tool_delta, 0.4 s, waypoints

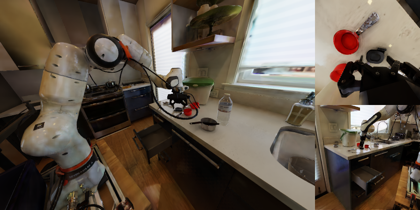R 158 369 698, 9 99 7, -91 6 40, 88. Camera 380, -4 41 91, 100 9 0

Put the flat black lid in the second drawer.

R500500500500500500456
